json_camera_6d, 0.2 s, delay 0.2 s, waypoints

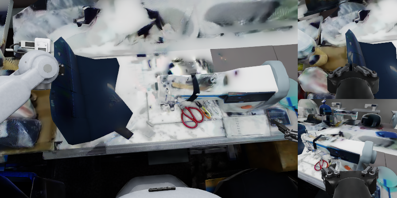R 465 56 753, -36 -49 80, 90 -41 15, 90. L -371 -115 876, -25 -11 96, 97 1 25, 9. Camera 972, 0 -37 -93
{"right": {"position": [0.465, 0.056, 0.753], "rotation": [-0.257, -0.769, -0.585, 0.898, -0.413, 0.149], "gripper": 0.090}, "left": {"position": [-0.371, -0.115, 0.876], "rotation": [0.034, -0.994, -0.104, 0.968, 0.007, 0.251], "gripper": 0.009}}

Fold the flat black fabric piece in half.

{"right": {"position": [0.465, 0.056, 0.753], "rotation": [-0.257, -0.769, -0.585, 0.898, -0.413, 0.149], "gripper": 0.090}, "left": {"position": [-0.331, -0.128, 0.871], "rotation": [0.037, -0.994, -0.106, 0.967, 0.009, 0.254], "gripper": 0.000}}
